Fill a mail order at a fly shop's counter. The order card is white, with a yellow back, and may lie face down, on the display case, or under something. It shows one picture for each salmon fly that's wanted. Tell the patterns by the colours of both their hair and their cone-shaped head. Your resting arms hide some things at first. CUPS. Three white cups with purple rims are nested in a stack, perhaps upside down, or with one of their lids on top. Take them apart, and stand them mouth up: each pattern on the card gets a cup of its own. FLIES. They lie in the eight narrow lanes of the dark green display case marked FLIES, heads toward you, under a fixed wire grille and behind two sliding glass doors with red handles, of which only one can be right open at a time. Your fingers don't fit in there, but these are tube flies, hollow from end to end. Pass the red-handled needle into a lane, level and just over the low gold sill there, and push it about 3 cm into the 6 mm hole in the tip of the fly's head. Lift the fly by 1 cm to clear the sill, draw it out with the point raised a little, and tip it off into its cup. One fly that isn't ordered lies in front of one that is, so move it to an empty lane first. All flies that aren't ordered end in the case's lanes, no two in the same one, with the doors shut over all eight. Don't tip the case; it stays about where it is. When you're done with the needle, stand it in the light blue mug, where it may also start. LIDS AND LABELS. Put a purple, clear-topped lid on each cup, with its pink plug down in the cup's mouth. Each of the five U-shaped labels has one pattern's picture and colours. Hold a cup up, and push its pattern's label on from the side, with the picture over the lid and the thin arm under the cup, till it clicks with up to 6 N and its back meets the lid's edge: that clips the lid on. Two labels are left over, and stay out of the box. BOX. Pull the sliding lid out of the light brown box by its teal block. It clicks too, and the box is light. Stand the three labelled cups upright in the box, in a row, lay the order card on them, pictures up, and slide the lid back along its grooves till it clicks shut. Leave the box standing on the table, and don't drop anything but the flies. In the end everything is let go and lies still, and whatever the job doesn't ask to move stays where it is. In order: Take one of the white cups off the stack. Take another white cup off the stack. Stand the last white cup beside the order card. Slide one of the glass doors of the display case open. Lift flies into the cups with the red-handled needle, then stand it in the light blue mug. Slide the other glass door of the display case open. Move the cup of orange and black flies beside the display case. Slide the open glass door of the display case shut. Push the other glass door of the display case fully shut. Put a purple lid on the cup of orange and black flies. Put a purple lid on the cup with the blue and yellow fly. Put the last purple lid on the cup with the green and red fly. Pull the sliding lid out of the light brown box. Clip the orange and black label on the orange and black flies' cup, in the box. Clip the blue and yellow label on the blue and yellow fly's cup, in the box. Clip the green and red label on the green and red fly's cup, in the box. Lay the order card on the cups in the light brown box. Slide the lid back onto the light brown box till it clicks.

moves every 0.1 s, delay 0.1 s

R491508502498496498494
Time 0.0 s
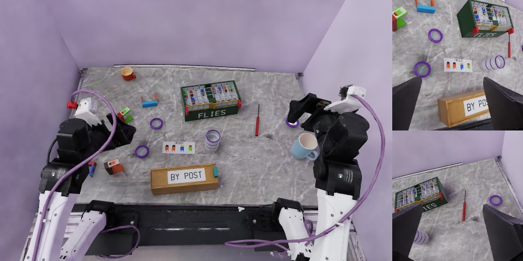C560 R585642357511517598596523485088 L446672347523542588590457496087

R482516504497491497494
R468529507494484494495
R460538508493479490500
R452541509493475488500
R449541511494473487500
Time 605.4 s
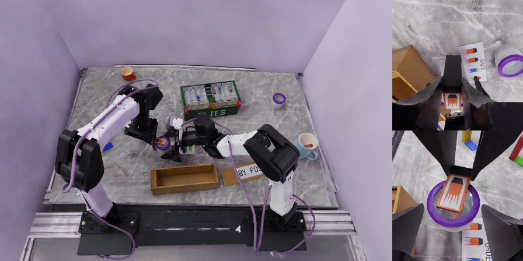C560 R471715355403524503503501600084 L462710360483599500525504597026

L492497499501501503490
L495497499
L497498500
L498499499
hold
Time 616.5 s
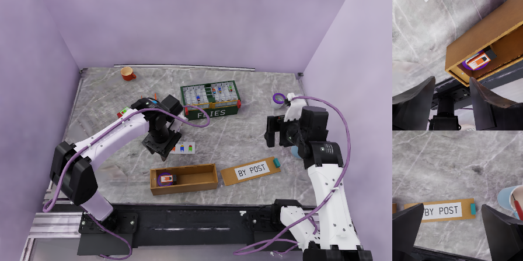C560 R574683357490565575599499514084 L470704343505599511587501450049

L474494518498459506500
L474494518498460507500
L473494518499459507500
L472495517499459507500
L470497516499459507500
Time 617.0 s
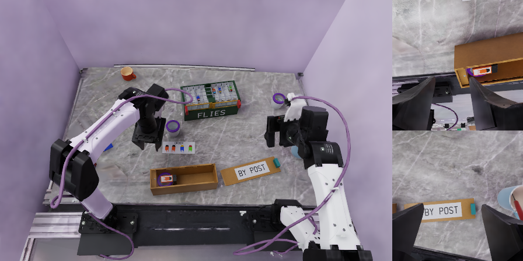C560 R574683357490565575599499514084 L462701349497599510600504494049

L469498516499459507500
L469500517499459507500
L469501517500459508500
L468502517500460508500
L467503516500460508500
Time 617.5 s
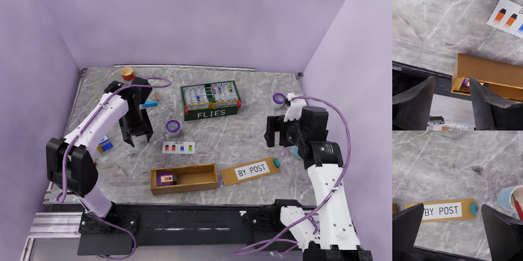C560 R574683357490565575599499514084 L453701354489599506591507540049

L465505516500459508500
L464507515500459508500
L463508514500459508500
L462509513500460509500
L461510511500460509500
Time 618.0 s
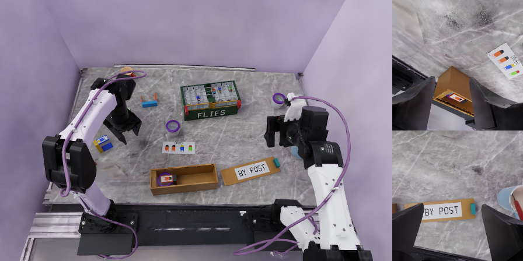C560 R574683357490565575599499514084 L443703359484599502567509574049

L460511509500460509500
L458512507500459510500
L457513506499459510500
L455515503499459510500
L455516502498460510500
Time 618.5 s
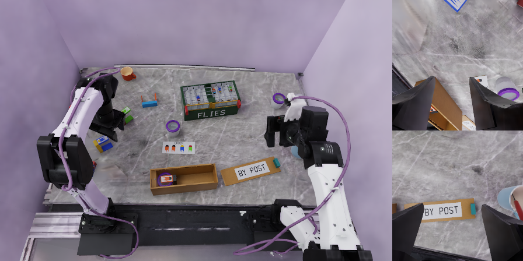C560 R574683357490565575599499514084 L429705364479598496522509597049

L453516499498460510500
L453515499499460511500
L452516496499460511500
L452515494498460512500
L453514492498462511500
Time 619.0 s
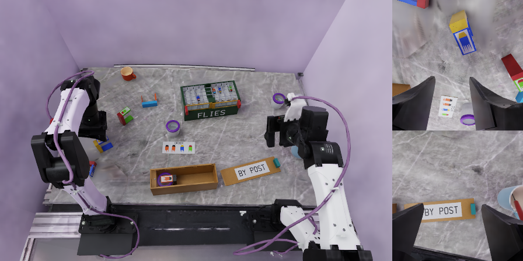C560 R574683357490565575599499514084 L416708365477597488480507598049

L454514490498463511500
L467512491497474509500
L478509492496483508500
L488508494495492506500
L491507494495495505500
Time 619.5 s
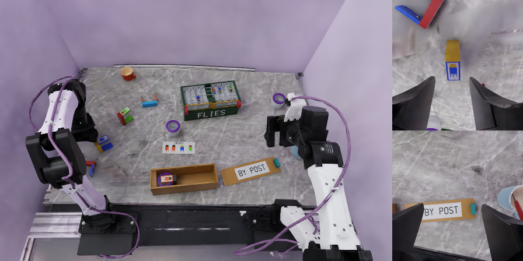C560 R574683357490565575599499514084 L405711365476596483448502585049

L492507494494497504500
L493507493494497504500
L494506494494498504500
L496503494496499503500
L498500495497500502500
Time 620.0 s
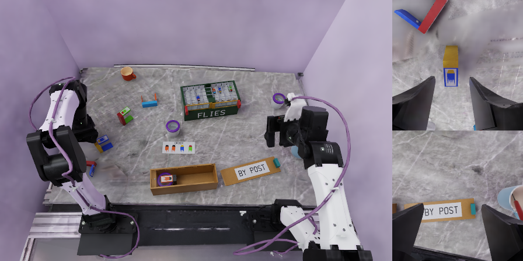C560 R574683357490565575599499514084 L403713364473594479445503584049

L499499496
L501499497
L501499499
hold
hold
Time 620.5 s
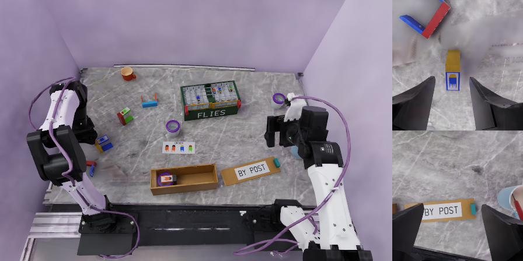C560 R574683357490565575599499514084 L402713363472593477445504584049

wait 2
L502510502
L504519502
L504521502
L503522504
L502519508503500499500
L502519507503500499500
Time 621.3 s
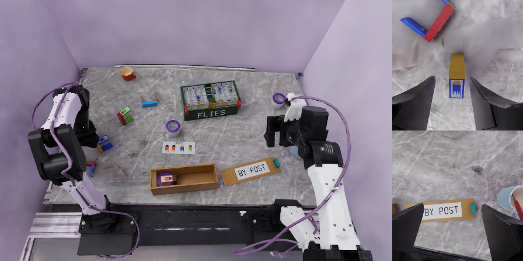C560 R574683357490565575599499514084 L403718362472593476445506584049

L502516507503500499500
L502514506503500499500
L502513506503500499500
L502513506
L502514505
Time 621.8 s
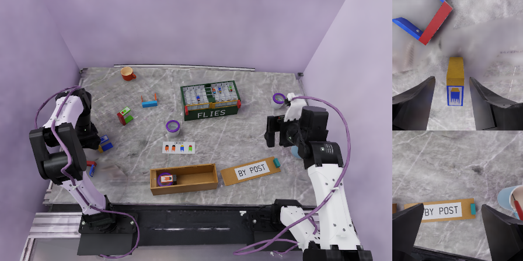C560 R574683357490565575599499514084 L403722362472593476445505584049

L502514505
L502512504
L502509505
L502506505
L503505504
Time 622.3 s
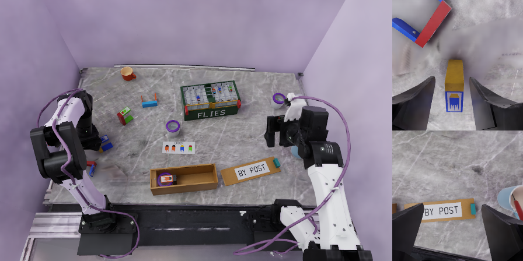C560 R574683357490565575599499514084 L403725363472593477445504584049

L503505503
L503504503
L503504503
L503503502
L503502501
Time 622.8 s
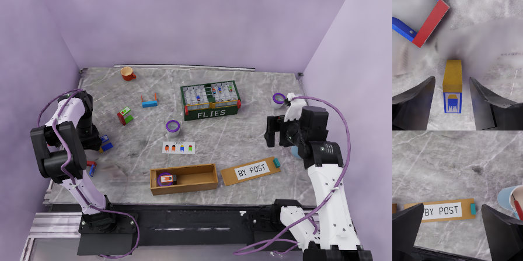C560 R574683357490565575599499514084 L403726363472593478445504584049

L502501500
hold
hold
hold
L500499500500500500460
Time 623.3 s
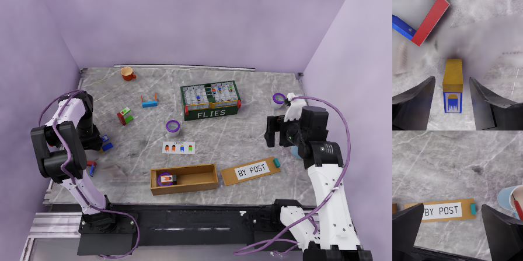C560 R574683357490565575599499514084 L403726363473594478445504584049

L500499500500500500460
L500499500500500501461
L500499500500500501476
L500499500500500501476
L499499500500500500475
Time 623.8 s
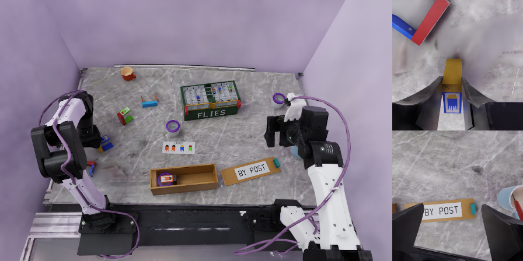C560 R574683357490565575599499514084 L404726363473594478446504584026

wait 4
R497487520509499501500 L499485500
R495473541518497501500 L499472500
R493459558527495502500 L499458500
R491448567532493502500 L499449501
R490438568536492501500 L501460497
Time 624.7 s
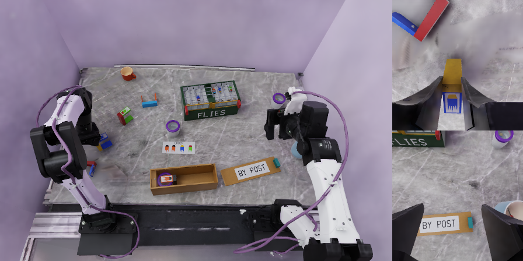C560 R573678368488554584599498516084 L403719365473594478446504584026

R489430567540491500500 L502473494
R498431569541495497500 L502485493
R507434571541498495500 L501490496
R522448571537505493500 L500490499
R535460569533510492500 L500490501
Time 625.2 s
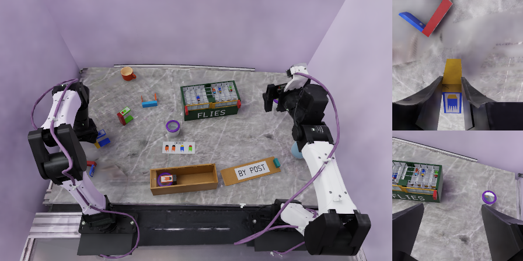C560 R573663390485522596598491518084 L404715363474594476446506584026

R547473562530516491500 L499491502
R556482555527521490500 L499492502
R564490546526524490500 L500495501
R569498538524527491500
R569512529520527493500
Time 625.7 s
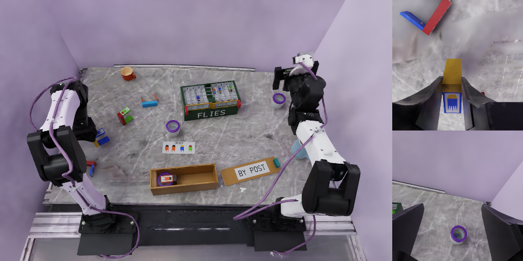C560 R589662414503497600598480496084 L404712363473594478446504584026

R566525522517527496500
R550541518509522501500
R537551516504518505500
R517559513497512511500
R503563512493508515500
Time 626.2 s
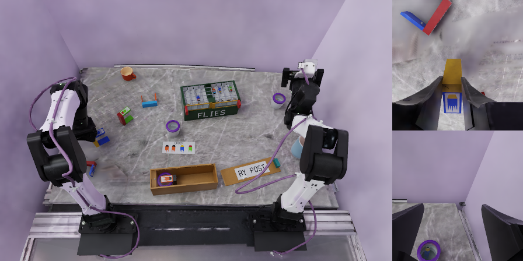C560 R608678425528489595593480470084 L404712363473594478446504584026

R493567509490506518500
R487570508488504519500
R483570506486504519500
R484569504485504518500
R487557502487505515500
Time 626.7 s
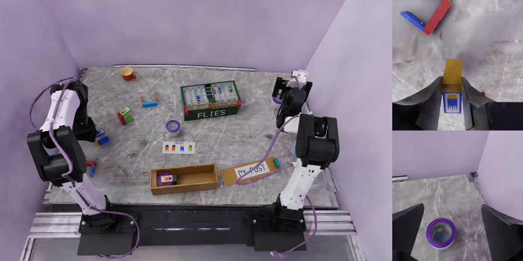C560 R606707429534511593594494467084 L404712363473594478446504584026

R489547500490505513500
R492530499493504509500
R495517499496503506500
R498507500499502503500
R499502501
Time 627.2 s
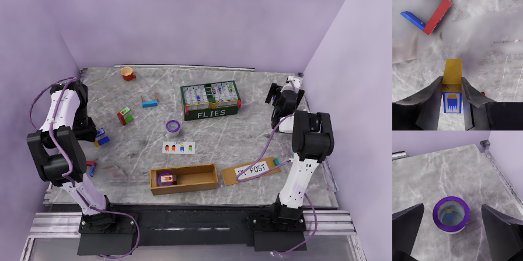C560 R604718429534523591593501464084 L404712363473594478446504584026

R499502501
R499502501
R499502501
R498502500
R499501500
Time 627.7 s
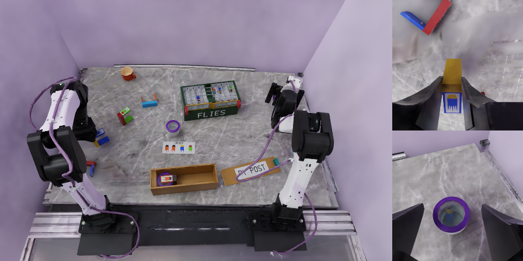C560 R604718429535523591593502464084 L404712363473594478446504584026

hold
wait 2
R500506500500501500500
R499511500500502500500
R499519500500503500500
R498522501500504500500
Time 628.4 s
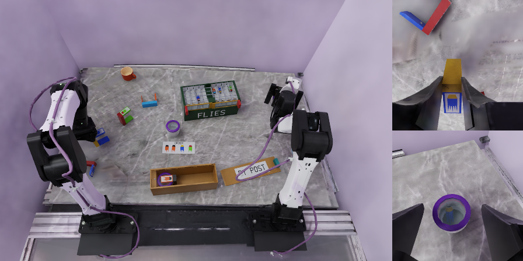C560 R603722429537525590593501462084 L404712363473594479446504584026

R499515501502503500500
R500510501503503500500
R501505502504502500500
R501504502504502500500
R500506501503501500500
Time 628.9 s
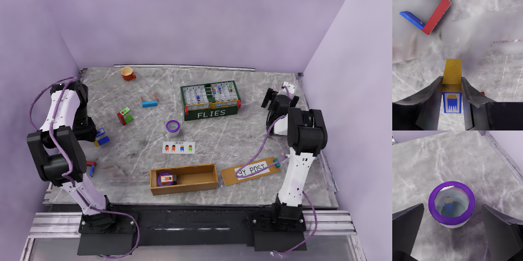C560 R603729429539526588591501459084 L404712363473594478446504584026

R500504501
R500502501
R500502501
R500504501
R500504501
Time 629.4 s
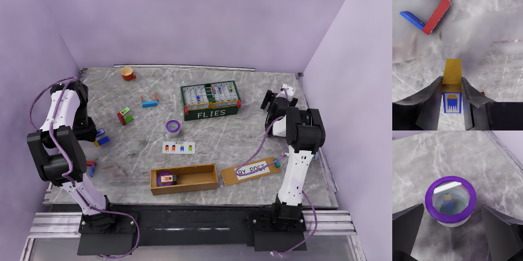C560 R603732429540525588591501459084 L404712363473594478446504584026

hold
R500498501
R500495501
R500495501
R500497501
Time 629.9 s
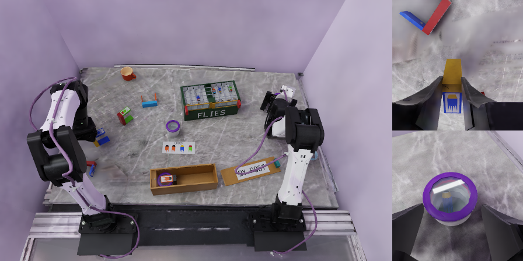C560 R603734429540525588591501459084 L404712363473594478446504584026

hold
hold
hold
hold
R500502499
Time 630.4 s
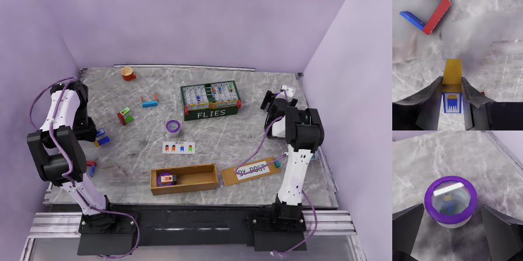C560 R603733430540523589591502459084 L404712363473594478446504584026

R500502499
hold
R500502499
hold
R500502499
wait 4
R500501499499500500460
R500501499499500500460
R500501499499500500460
R499501499499500500460
R499501499500500500460
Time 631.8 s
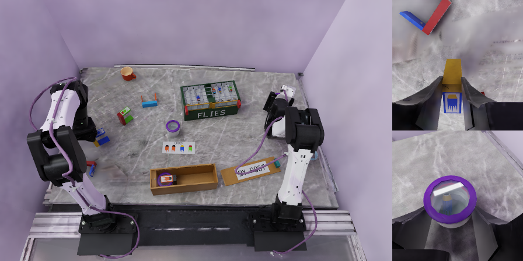C560 R603733430540523589591502459057 L404712364473594478446504584026

R499501499500500500460
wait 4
R500495499 L509499503500506501490
R500489499 L518499507500512501490
R500479499 L533497512500522501490
R500470499 L544496516500529501490
R497456498 L554494520501537501490
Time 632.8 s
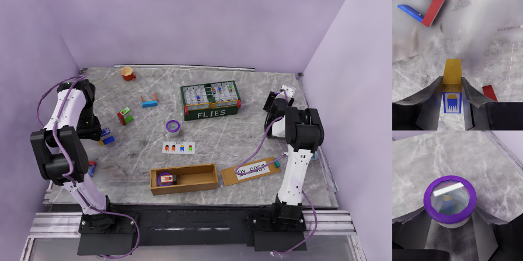C560 R603733429540524588591501459057 L410712365471594481457505590026

R495443498502498500490 L560493524501542501490
R485434495503495500490 L563492528502546501490
R477433490503492500490 L565493529502548502490
R465434485502488500490 L559494527501545502490
R456435481501485500490 L555493525502542502490
